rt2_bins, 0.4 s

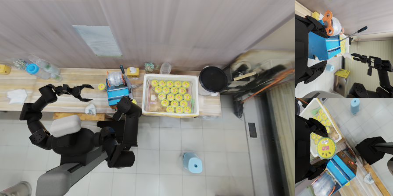R 261 -396 492, 14 -4 -99, 61 79 6, 86. L 372 -69 468, -10 -95 -31, -99 10 0, 92. Camera 90 -529 1456, 22 0 -98, -5 -100 -1

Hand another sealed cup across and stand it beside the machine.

0 88 153 136 121 135 150 67 128 128 128 128 128 128 0
